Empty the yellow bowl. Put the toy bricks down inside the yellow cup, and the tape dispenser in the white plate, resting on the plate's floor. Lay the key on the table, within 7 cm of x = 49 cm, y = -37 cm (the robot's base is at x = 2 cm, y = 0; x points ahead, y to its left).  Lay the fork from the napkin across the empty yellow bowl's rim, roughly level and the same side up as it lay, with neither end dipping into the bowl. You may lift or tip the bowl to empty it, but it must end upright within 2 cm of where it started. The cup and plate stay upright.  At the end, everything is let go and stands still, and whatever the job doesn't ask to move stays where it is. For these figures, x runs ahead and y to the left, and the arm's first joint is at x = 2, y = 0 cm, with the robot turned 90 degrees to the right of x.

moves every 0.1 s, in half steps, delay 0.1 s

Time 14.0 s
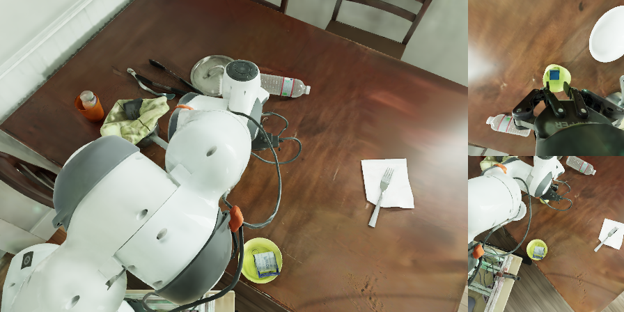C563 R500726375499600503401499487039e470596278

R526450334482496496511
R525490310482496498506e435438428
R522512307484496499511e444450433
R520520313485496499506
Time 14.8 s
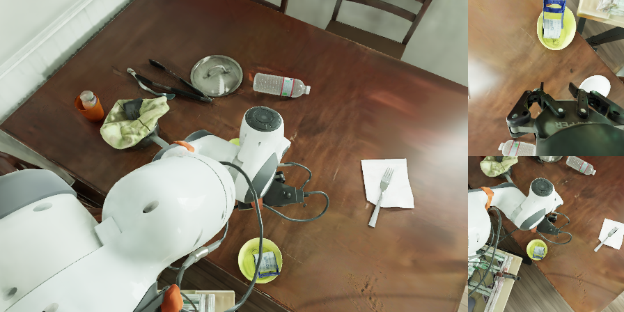C563 R511722327500600492401499486065e456582260

R526514334489496496511e456478475
R526514338489496496506e466484474
R526512359489494496508
R521512380490494499500
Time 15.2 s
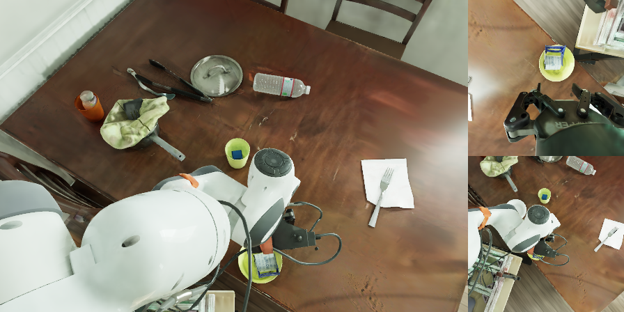C563 R516725300502599486401500486078e451579255

R514508414494496500500
R510506438496496499500
R506502462
R503500478
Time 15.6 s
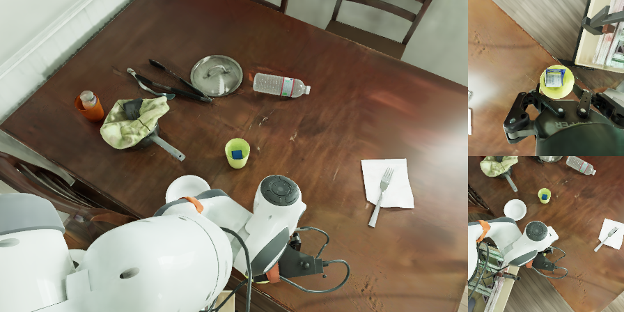C563 R518727290502599484401500486080e450579252

R503498486
R504496489
R504496489
R504498489
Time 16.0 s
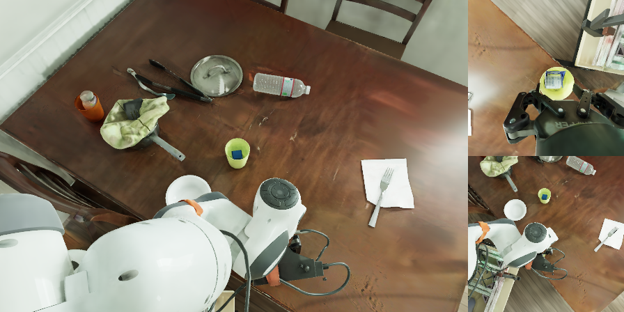C563 R518727289502599484401500485080e450578252

R501498490
R500500494
hold
hold
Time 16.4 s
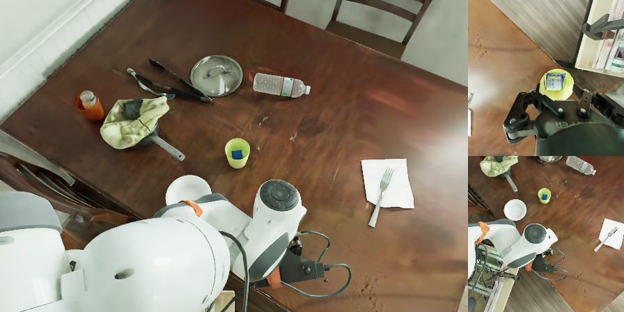C563 R518727287503599483401500484080e449578252

hold
hold
hold
hold
